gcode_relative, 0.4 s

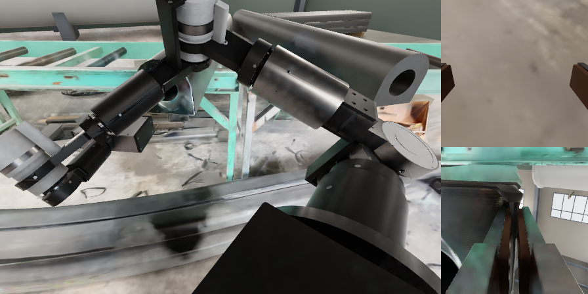R 603 -314 759, 53 -85 0, 85 53 0, 3. L 634 470 173, 74 2 -67, 1 -100 -1, 74. Base. Head -52 37. Camera 109 -46 1017, 50 -63 -60, -78 -63 1

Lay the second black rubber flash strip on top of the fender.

T1 G91 G1 X-2.3 Y3.2 Z1.5 A-0.1 B-0.1 C0.1 S0.0
